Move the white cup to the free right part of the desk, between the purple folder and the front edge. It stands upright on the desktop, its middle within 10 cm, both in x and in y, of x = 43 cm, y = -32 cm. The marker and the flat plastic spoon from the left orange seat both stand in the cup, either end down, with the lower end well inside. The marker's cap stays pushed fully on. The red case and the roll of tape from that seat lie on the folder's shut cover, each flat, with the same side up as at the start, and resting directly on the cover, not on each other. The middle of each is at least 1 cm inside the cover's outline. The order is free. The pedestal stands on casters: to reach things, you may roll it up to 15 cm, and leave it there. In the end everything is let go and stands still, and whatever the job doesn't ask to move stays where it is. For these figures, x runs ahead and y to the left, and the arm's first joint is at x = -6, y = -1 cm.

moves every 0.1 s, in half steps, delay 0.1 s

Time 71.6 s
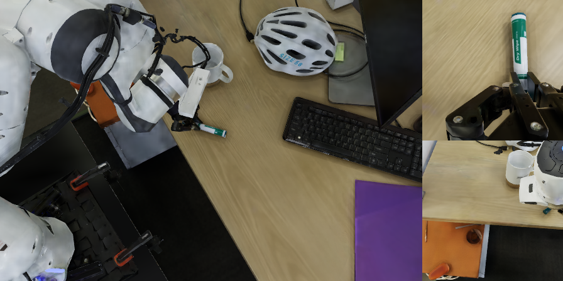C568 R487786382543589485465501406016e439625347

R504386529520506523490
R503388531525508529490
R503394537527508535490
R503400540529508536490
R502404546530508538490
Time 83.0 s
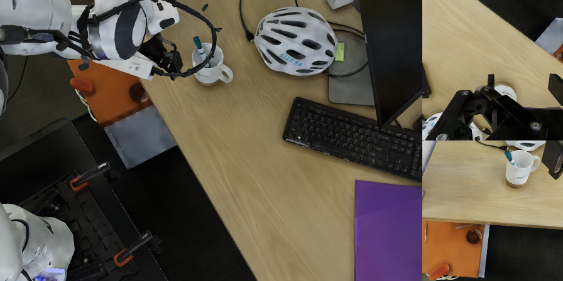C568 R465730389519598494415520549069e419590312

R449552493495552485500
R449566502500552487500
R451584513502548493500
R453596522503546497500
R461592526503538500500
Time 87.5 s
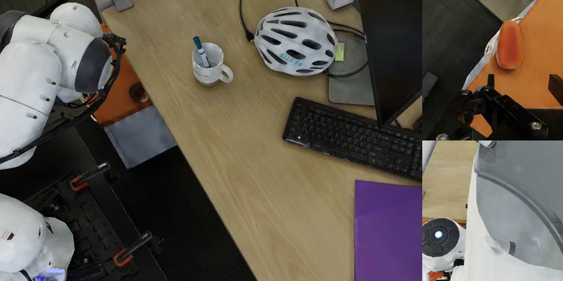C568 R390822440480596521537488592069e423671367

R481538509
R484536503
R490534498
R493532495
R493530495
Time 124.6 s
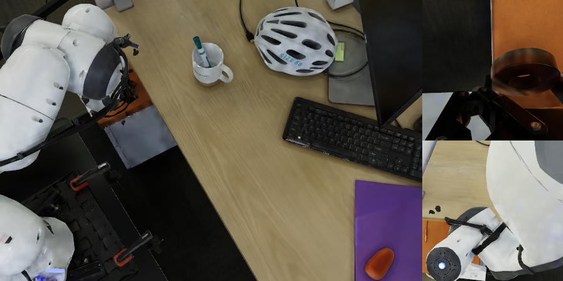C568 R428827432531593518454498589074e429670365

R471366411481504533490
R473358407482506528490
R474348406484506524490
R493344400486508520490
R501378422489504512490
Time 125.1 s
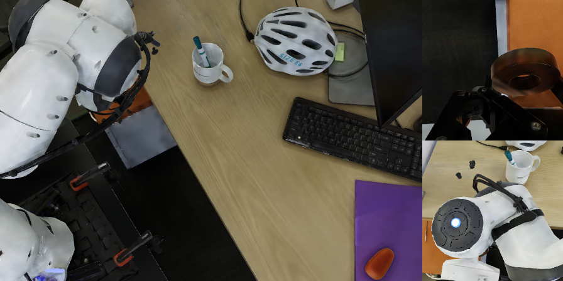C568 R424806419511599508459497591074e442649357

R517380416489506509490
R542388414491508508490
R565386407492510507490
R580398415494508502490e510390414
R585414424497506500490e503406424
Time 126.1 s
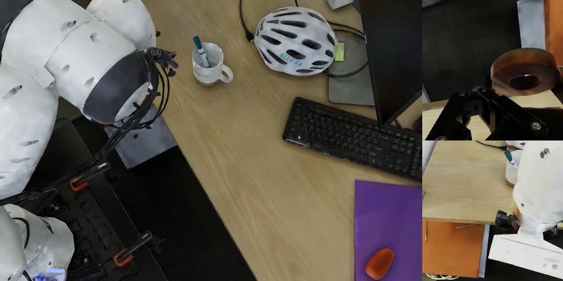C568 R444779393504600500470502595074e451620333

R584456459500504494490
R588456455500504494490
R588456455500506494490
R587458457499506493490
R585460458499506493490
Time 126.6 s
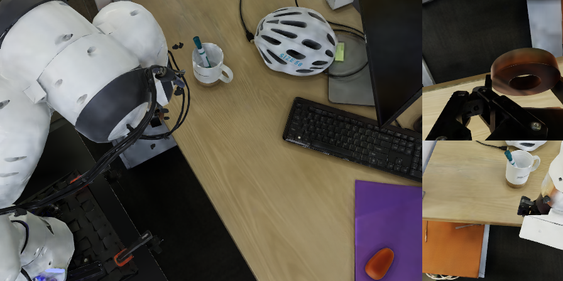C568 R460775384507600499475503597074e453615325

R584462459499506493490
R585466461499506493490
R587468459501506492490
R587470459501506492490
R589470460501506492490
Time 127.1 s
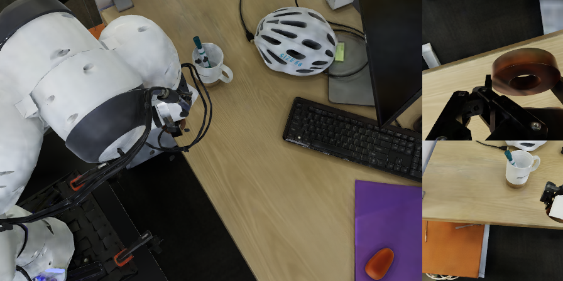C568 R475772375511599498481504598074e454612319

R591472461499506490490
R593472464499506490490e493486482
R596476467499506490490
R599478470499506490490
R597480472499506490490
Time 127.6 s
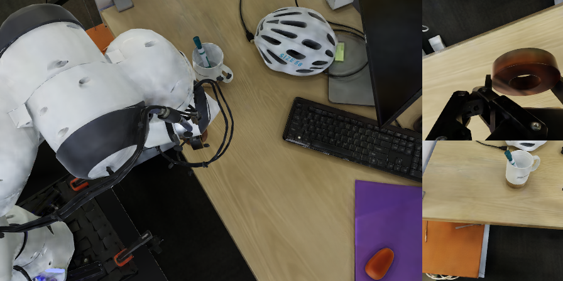C568 R489770367514599496486506599074e455611315

R599482470499506490490
R599484470499508490490
R599486470499508490490
R600488472499508490490
R600492472499506490490
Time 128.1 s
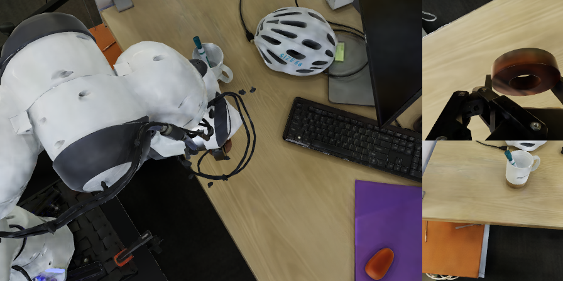C568 R507768357520598494494508600074e457612311

R600496472501506492490
R600500472501506492490
R603502472501506492490
R601504473502506490490
R602504475502506490490e524530503
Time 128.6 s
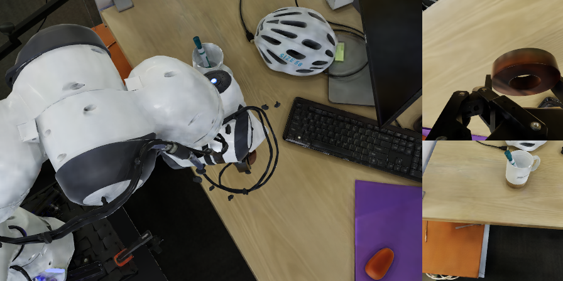C568 R523767349525596491501508600074e460614308

R604504474501506489490e525532505
R602504475499506490490
R605506478499506490490
R605506478501504489490
R605508478501504489490
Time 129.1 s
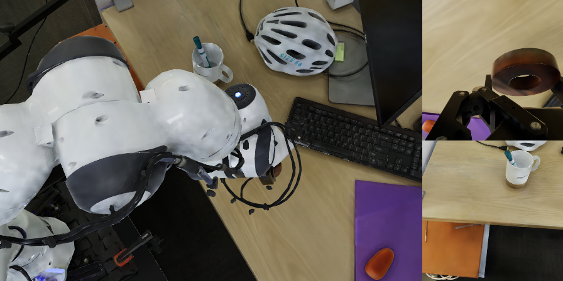C568 R539767341530595490508508599074e464618307

R607510474501504489490
R608512475501504489490
R608512475501504489490
R608514475501504489490
R609514477502504487490
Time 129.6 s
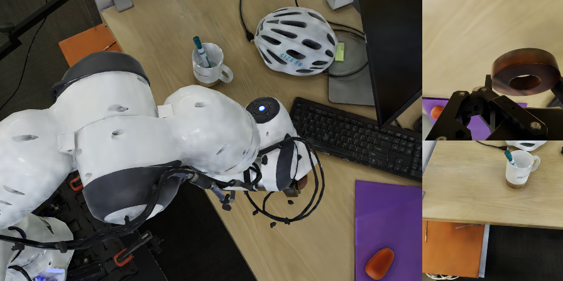C568 R555768333536593487514508599074e468624305

R609516477502504487490
R609516477501504486490
R612518477501504486490e532568507
R611518478501504486490
R612520480501504486490
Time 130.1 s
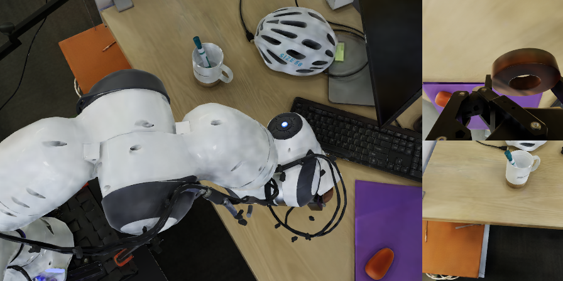C568 R571770324541590486520506598074e473632303

R613520481501502486490
R602518486501500486490
R603518485501500486490
R603518482501502486490
R609518480501502486490
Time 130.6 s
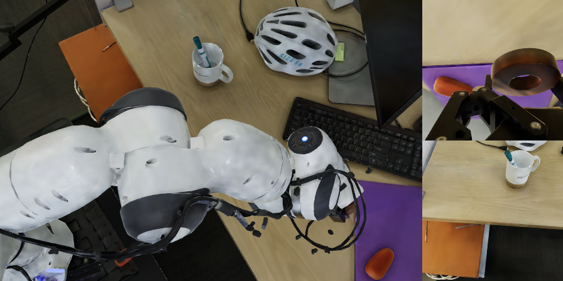C568 R586773318547587484524504597074e477642302

R612518477503502485490
R612522477501502486490
R606526479501502486490
R586522492501502489490
R570530498499502490490
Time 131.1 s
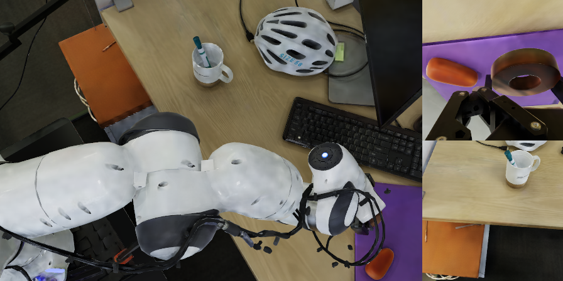C568 R601776311553583484528501596074e480655298

R558534503499500493490
R551534504499500493490
R544528505
R535524504
R529520506
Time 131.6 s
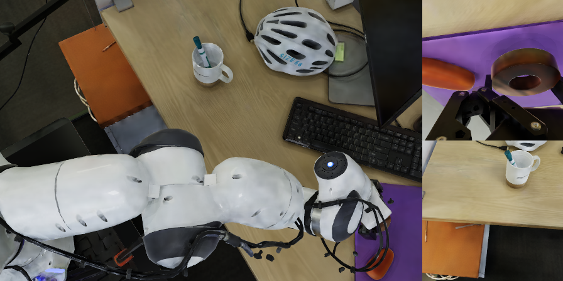C568 R607782310555582484528500596074e482666297

R525518507
R522518507
R519518507
R518518506
R517514507
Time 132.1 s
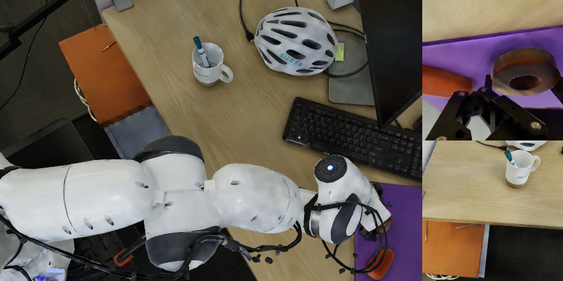C568 R608786310556581484528500596074e481671296

R517508507
R517502507
R514500507
R514498507
R512498505
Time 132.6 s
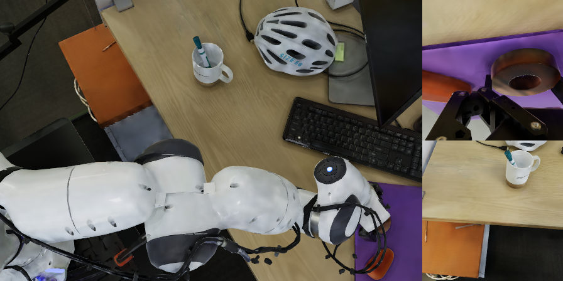C568 R609787310556581484528500596074e481674296

R511498506
R507500505
R504502502
hold
hold
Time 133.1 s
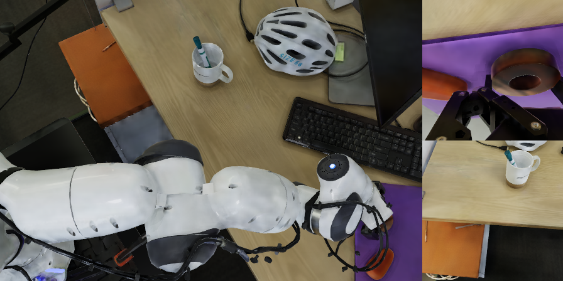C568 R610787311556581483528500596074e481675297

hold
hold
hold
hold
R498498501500500500514
R497498500500500500513
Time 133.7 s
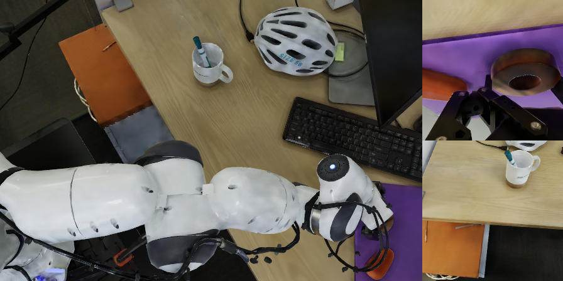C568 R610787311556581483528500596074e481676297

R497498500500500500513
R497498500500500500508
hold
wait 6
R493470501
R487442503
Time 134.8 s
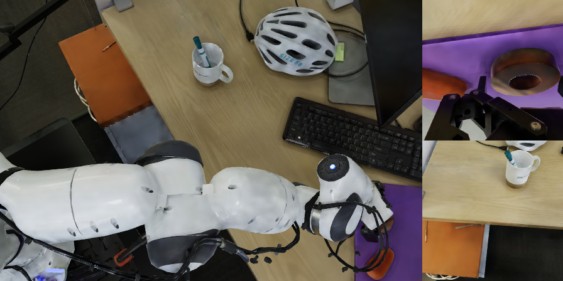C568 R610787311556581484528500596087e481673297

R472422511500500503500
R458410515500500506500
R432426525498500510500
R411444532497498515500
R395466535497496518500
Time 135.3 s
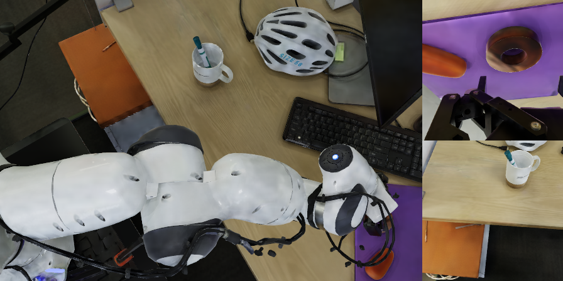C568 R606774314555582485527500596087e481659298

R390480537497496521500
R388486539497496521500
R389488540497496521500
R392486540496496520500
R395484541496494520500
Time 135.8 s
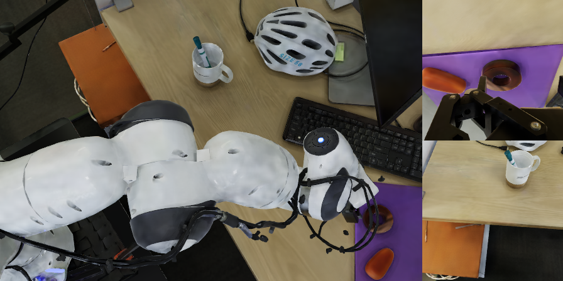C568 R588773322545588487524502597087e478644301

R398482538494494518500
R400482537494492518500
R401482538494492518500
R401482538494490518500
R415484534494492518500
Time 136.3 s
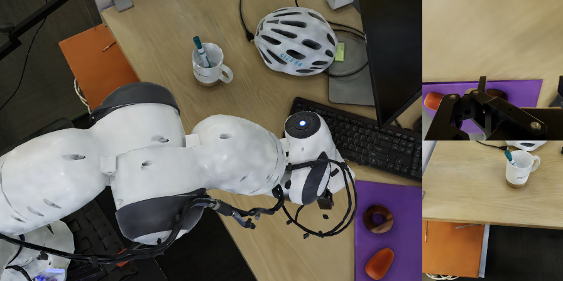C568 R571772330536593488520505598087e474634302

R415484534495492515500
R415484536496490517500e473454515
R412486536496490517500
R411486537495488515500
R409486542495488512500
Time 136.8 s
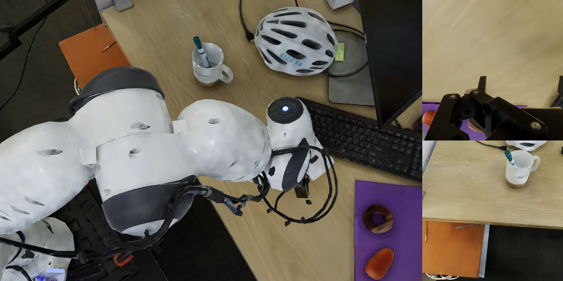C568 R555772337527596489514507599087e470627304

R413486541495488512500
R413486541495488512500
R413486541494486511500
R418488539495486510500
R416488541494484508500
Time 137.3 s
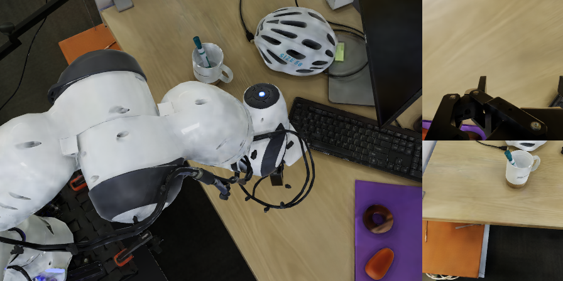C568 R538772345521597490506509599087e467622307

R418490539494484508500
R421490540494482505500
R421490540494482505500
R422490541494482502500
R426490540494482502500
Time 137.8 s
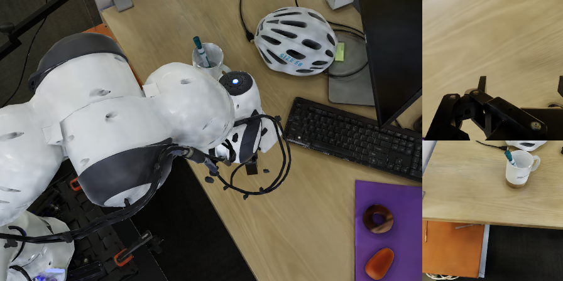C568 R520773352516598490495511599087e463618310

R426490543496482501500
R427490544496482501500
R429490546497484500500
R429490546497484500500
R428492549497484500500
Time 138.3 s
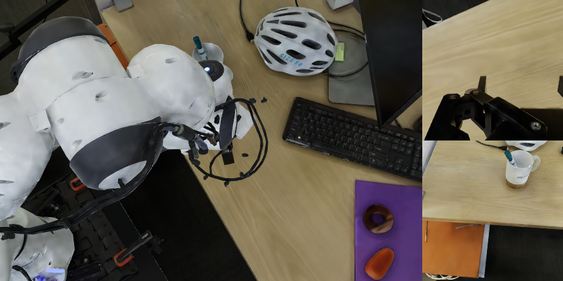C568 R503774359513599490483513598087e459615315

R430492547497484500500e469484535
R431492549499484498500e469486535
R431494552499484498500
R434494552499484498500
R434496555502484499500
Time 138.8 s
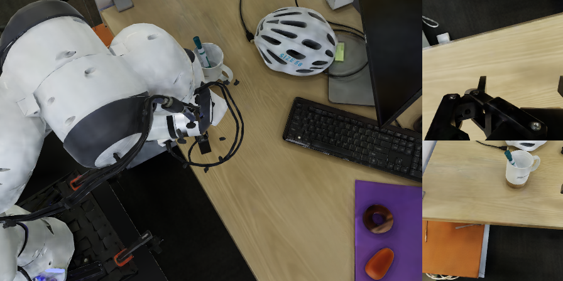C568 R487775366511599489473514595087e455614320

R433498558503486497500
R433500558503486497500
R435504562504486499500
R433508566506486498500
R434510568506488498500
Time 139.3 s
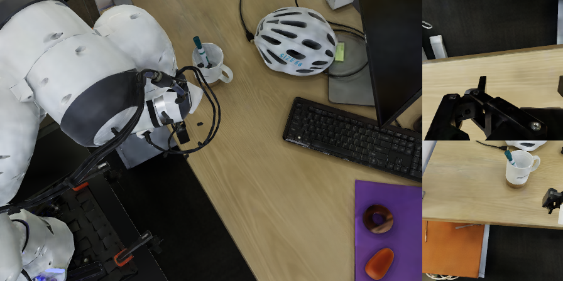C568 R472776374510599490464513592087e451614326

R434516570506488498500
R432522574507490499500
R434528576507490499500
R435534578509490498500e477534562
R437538583510490496500e475540566
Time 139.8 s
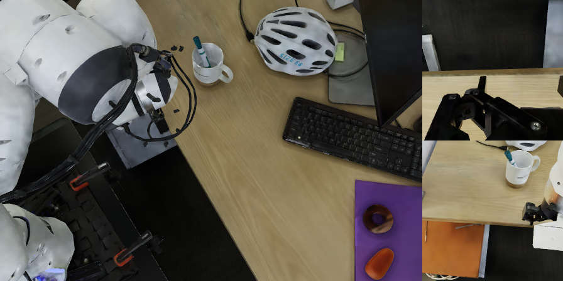C568 R456778382511599492457512590087e446615333

R443540587510492496500
R444544588510492496500
R447550588512492495500
R450554589513492497500
R451560587513492497500
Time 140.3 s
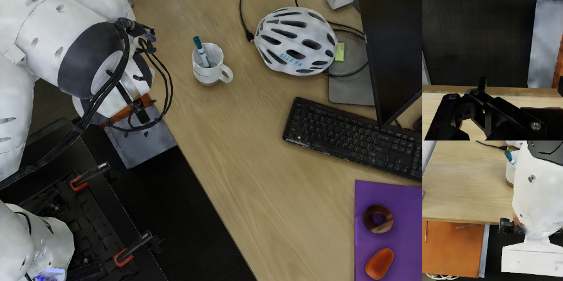C568 R444783391512599495453510588087e441619342

R451566587516492497500
R462562581514492498500
R463568580516492497500
R463574580517492498500e463580567
R462582581519490497500
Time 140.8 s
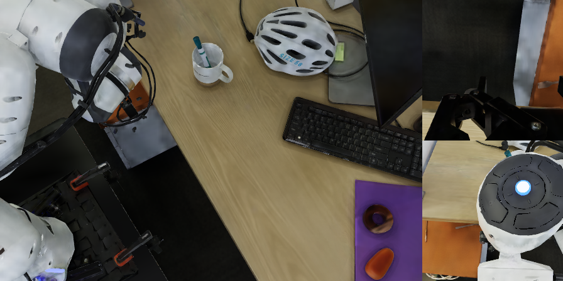C568 R433792401513599503448504585087e435629352

R462590581519490497500
R462596581521488497500
R463600580523488499500
R469606574523488499500
R472608572523490499500
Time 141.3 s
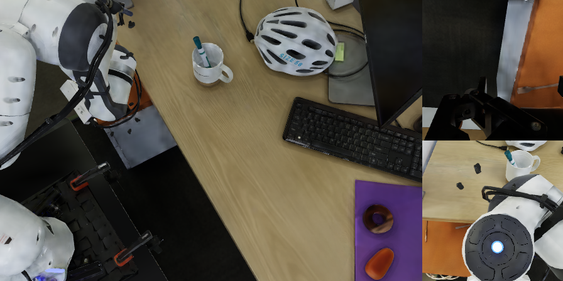C568 R426805409515598514441498581087e430642361

R475612572524490500500
R475612572526492499500e555634500
R483586563521496500500e562608489
R487580559520498501500
R495572555518498503500
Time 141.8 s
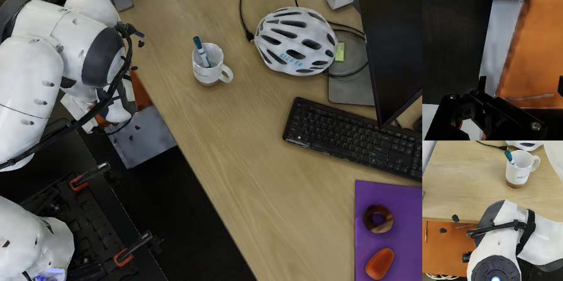C568 R421820415516596525435491576087e434658362

R495566555518498500500e551598477
R495552549516500500500e546582476
R493548543514500501500
R497544539511498501500
R501540541513498500500
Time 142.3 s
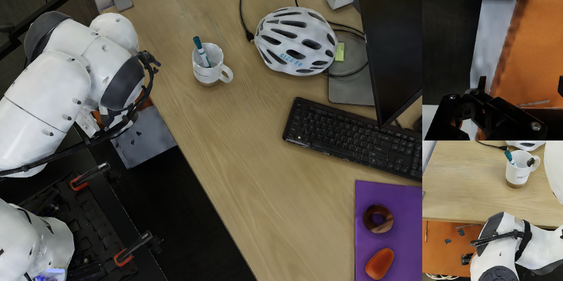C568 R419828418515594531434486574087e441668360

R501538541511498498500e526564478
R500534540511500498500e526562478
R500534534510500499500
R503534531508500501500
R505532533510500499500
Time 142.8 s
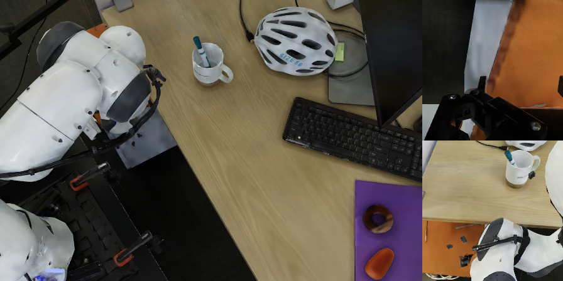C568 R418832420515593535432483572087e443674358

R506526532507500499500
R506520532507500499500
R508514528507500499500
R508512528506500498500
R509510526
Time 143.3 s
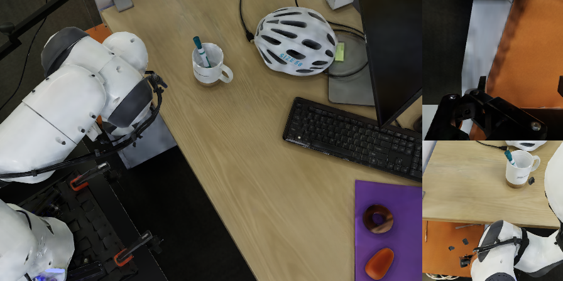C568 R417834421514592536432483571087e443677357

R509510526
R507510520
R505510512
R504508505
hold
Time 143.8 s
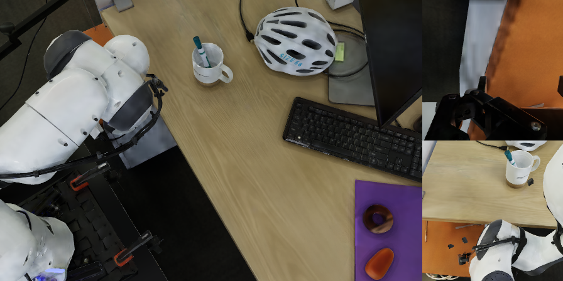C568 R418835424515591538432482571087e444679357

hold
R497496500
R497496500
R499496498
R500496497
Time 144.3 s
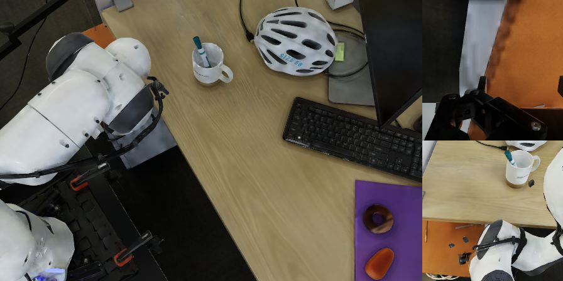C568 R418836424515591538432481571087e444680356

R500496497
R500496497
R500496497
R500496497
R498514501500500500470
R494530505500500500470
R495546507500500500473
R494562508500500500482
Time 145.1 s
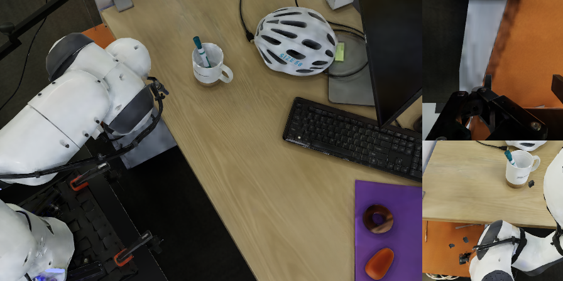C568 R418837424515591538432481571066e443682356

R494568508500500500491
R491572508
R487568506
R483564504
R477560504
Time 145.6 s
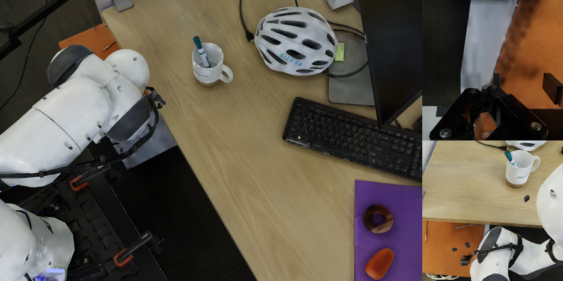C568 R417846424516591538432482572057e441690355

R476556502
R466554500500496503500
R456554495500496503500e453550504
R447554490498494504500
R437554486498492504500
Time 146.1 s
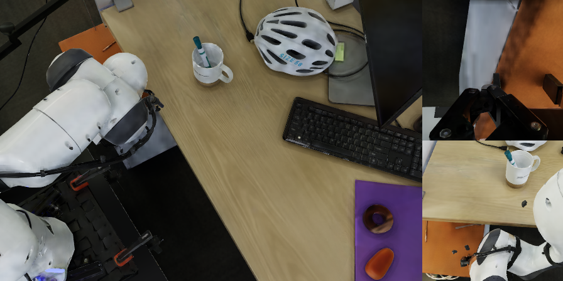C568 R417847425516591538432482571058e440692355

R431554478498492507500
R423554472497492508500
R417554466495492510500
R411554461494492511500
R405554455494490511500
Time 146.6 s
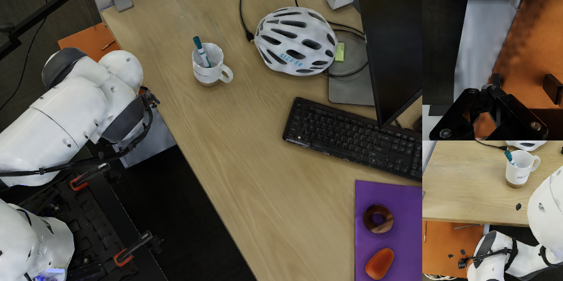C568 R414847426516590540429482568058e437692357

R400554449492490512500
R396554444492490512500
R394554441491490513500
R391554438491490513500
R389556432491490513500
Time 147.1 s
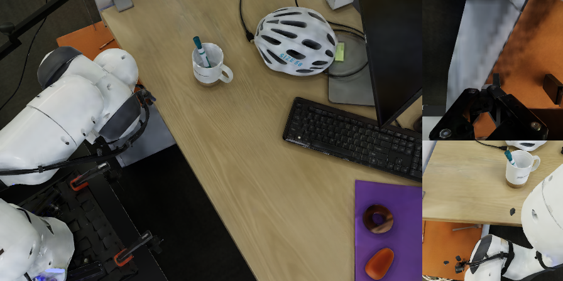C568 R409847426514590541426482565058e435693358

R389556430489490515500
R389556427488490513500e457538503
R389556424488490513500e457538503
R388554422488488513500
R500500500500500500500
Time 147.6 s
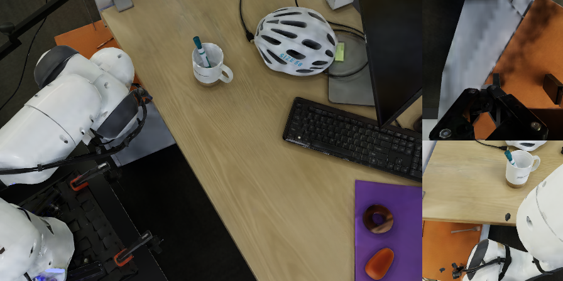C568 R404847426512590541425481563058e434692358

R500500500
R511500504
R511500504
R511476501
R513450500
R513426500
R511408498
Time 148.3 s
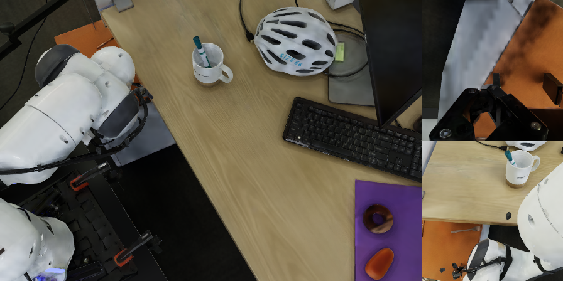C568 R405845425512591541425481563058e435690358

R508420501
R506444492
R505470485
R504486483498506501500
R504494486498506501500
